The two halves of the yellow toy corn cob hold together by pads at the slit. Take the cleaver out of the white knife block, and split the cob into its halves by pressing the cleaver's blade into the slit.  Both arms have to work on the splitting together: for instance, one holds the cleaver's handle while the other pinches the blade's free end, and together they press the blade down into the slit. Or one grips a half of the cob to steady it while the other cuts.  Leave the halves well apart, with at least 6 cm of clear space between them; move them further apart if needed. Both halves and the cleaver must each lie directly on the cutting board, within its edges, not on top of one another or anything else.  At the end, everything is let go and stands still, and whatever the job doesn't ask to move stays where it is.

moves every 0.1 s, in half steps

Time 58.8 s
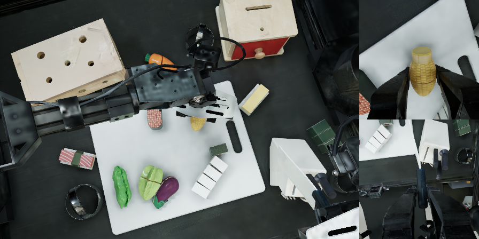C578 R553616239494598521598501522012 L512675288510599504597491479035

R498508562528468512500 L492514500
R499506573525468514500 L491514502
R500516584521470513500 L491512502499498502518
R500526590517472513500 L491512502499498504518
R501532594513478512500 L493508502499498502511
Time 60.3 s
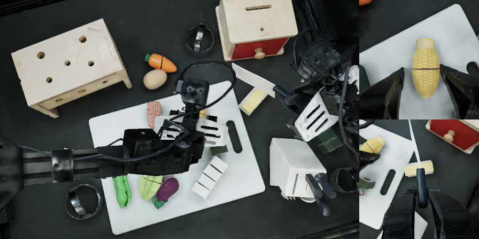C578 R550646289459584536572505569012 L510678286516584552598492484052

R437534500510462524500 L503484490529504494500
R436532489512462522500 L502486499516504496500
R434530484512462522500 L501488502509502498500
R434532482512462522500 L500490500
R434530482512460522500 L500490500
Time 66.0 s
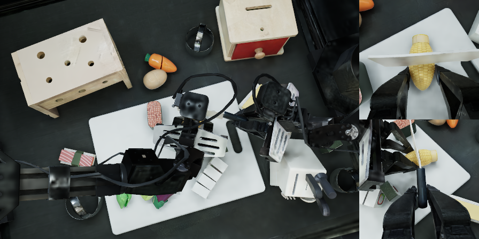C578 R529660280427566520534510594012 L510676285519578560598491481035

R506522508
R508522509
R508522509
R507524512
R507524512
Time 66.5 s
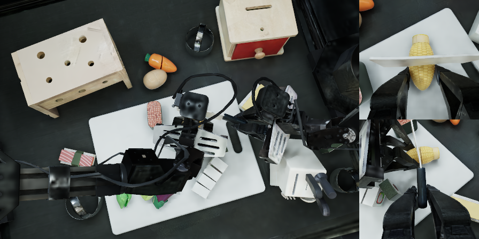C578 R529662280427565519533510594012 L510676285518578560598491481035

R508526515
R506528514
R507524517
R507524517
R506524516
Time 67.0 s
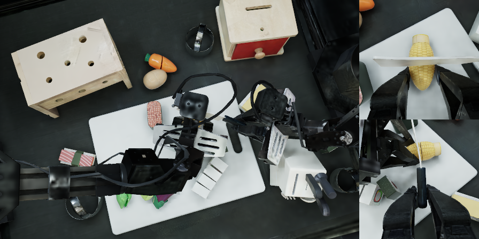C578 R529666279427566519533510594012 L510676285518578560598492481035

R506520516
R505516518
R505510518
R505510518
R504510520
R505510518
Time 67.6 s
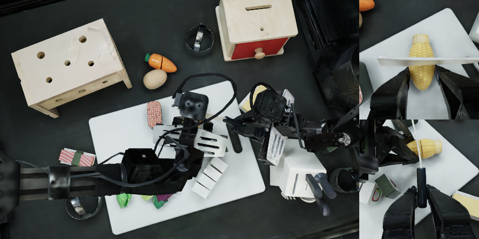C578 R529667279427566519533510594012 L510676285518578560598492481035

R505508518
R505508518
R506508521
R505508518
R503506518
R504506516
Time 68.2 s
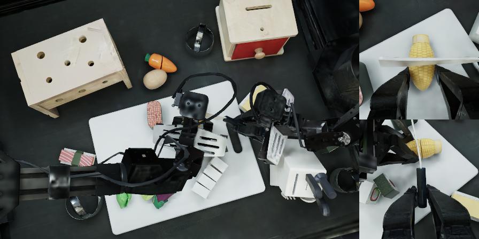C578 R529667280427566519532509594012 L510676285518578560598491481035

R502504513
R503504509
R502502509 L499500496
R502502507 L499502496
L500500494
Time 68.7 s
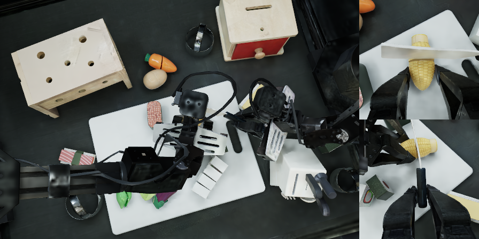C578 R530668282428566521534508594012 L510676286518578560598491481035

R500500494 L500502494
R499498496 L500502494
R499498496 L499502496
R499498496 L499502496
L499502496
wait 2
L498500506
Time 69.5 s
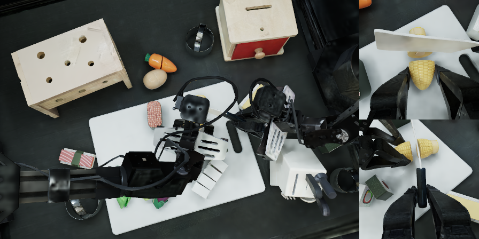C578 R530668282428566521535508593012 L510676284519578559598491480035

L496500513
L497500511
L497488503
L494476498
L491450489
L489424476
L492422472
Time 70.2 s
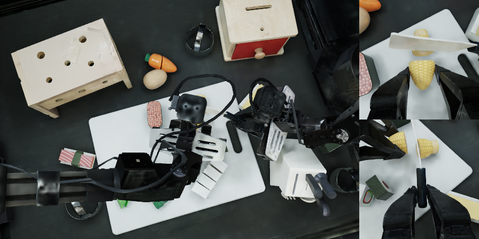C578 R530668282428566521535508594012 L508669282517579559598492482035

R498492491 L468442476502502501500
R498484487500498500490 L440460484505502504500
R495476482 L430470489505500504500
R489476482504490499490 L425476492505500504500
R485484487511484497490 L423484493505500504500
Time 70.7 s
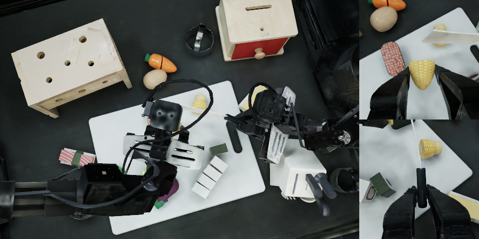C578 R530666280429567520529502596012 L495663278515578561598496482035

R484488491514480496490 L422488495507502504500
R483490495514480496490 L420492497507502504500
R482490497514480496490 L420494497507502504500
R482492497514480496490 L424496496505502504500
R481492494518476495490 L428510497505502504500
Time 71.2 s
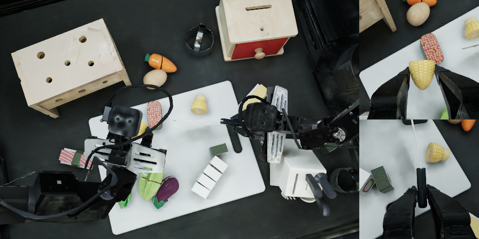C578 R528667280430569517511486598012 L477663278512576564598500482035

R478492496521472494490 L430524498505502504500
R478494496523470494490 L451534496
R476496495523470494490 L473538498
R476496495523470492490 L490542499
R478498497524470490490 L494548498
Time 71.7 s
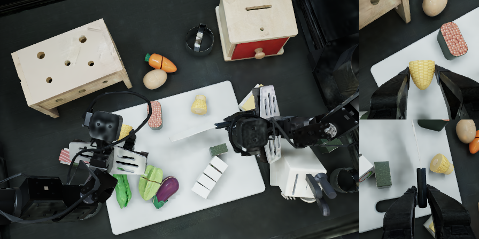C578 R525667279431571514483466593012 L469669277513575565598499482035

R484498497514482496490 L496536499
R484498497514484496490 L496532499
R482498497517478493490 L498530499
R484496497512484495490 L496528499
R482500499512482495490 L496518499
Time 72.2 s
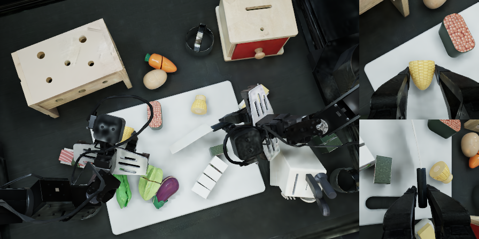C578 R523668280433573512466455583012 L469674277513575565598500481035

R482504497519476493490 L496512501
R484500497514484496490 L496510499
R488504498504496499490 L496510501
R489508497 L496510499
R491510495498500501490 L496506499
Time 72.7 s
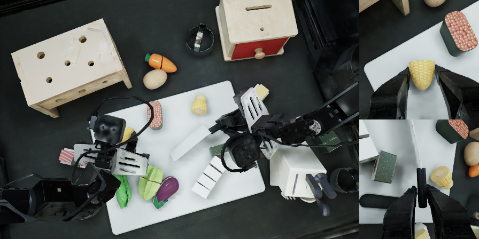C578 R522670279434574512456449574012 L469675277512575566598501481035

R490510497
R492504498
R494502500
R496500501
R496498501
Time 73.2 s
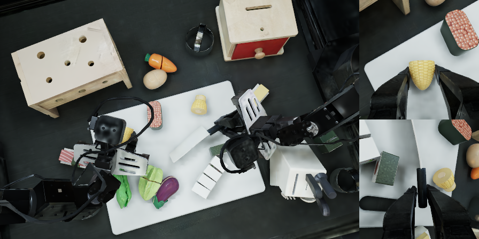C578 R521671279434574511455449573012 L468675277512574566598501481035

R496498499
R496496499
R496498501
R496498499
R496498499
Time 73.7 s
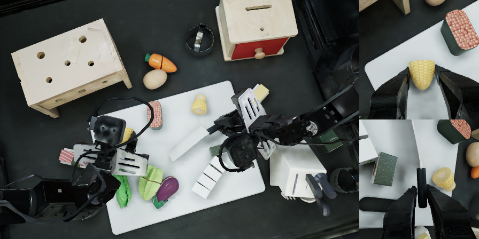C578 R521671279434574511457450575012 L468675277512574566598501481035

hold
hold
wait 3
R500498500500500500519 L502500501500500500518
R500498500500500500519 L502500501500500500518
R500500500501498498514 L500500500500500500511
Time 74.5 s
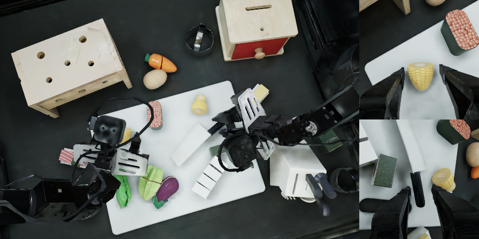C578 R521671279434574511457450575028 L468675277512574566598501481052

hold
hold
hold
hold
R505484497 L501486496
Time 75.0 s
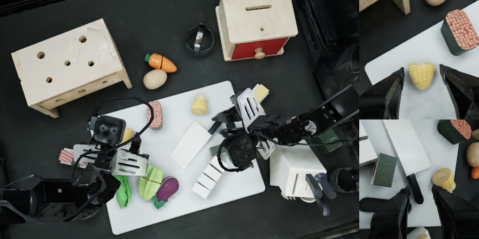C578 R521671279434575511456450575029 L468675277512574566598502481052

R507470498 L498474493
R523440499 L489438482
R540416499 L481410473
R560412508 L459404469
R574422518 L436412468
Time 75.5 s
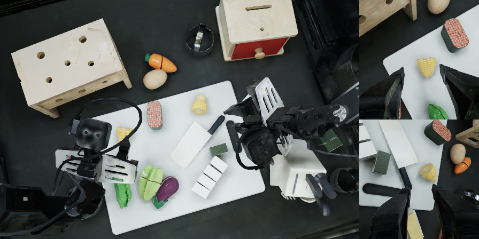C578 R528653281433573511457449574029 L461660272511574566598502481052

R567448520 L442436476
R552470516 L457456483
R531492509 L477478493
R516504503 L490492497
R508508500 L498498499
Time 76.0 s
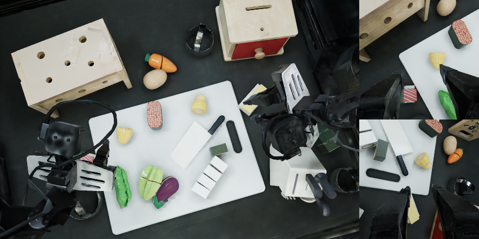C578 R534648283433574511458450576029 L456654270511575566598501482052

R506510500
R506510500
R506508500
R504506499
R504506499
R502504501
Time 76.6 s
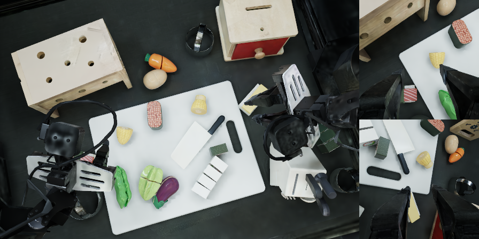C578 R535649283434574511456450575029 L456654270512575566598501481052

hold
hold
hold
hold
hold
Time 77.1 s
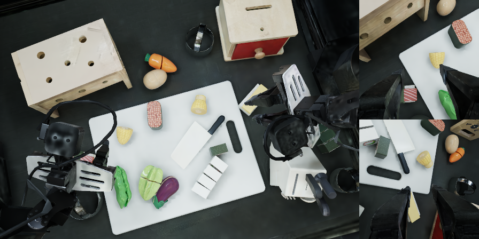C578 R535649283434574511456450575029 L456654270512574566598501481052

hold
hold
hold
hold
hold
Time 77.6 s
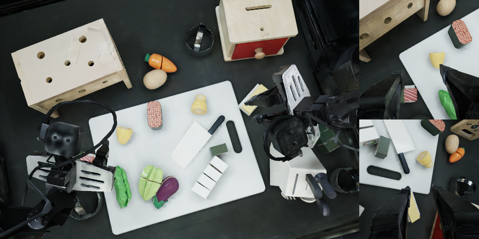C578 R535650283434574511456450575029 L456654270512574566598501481052

hold
hold
hold
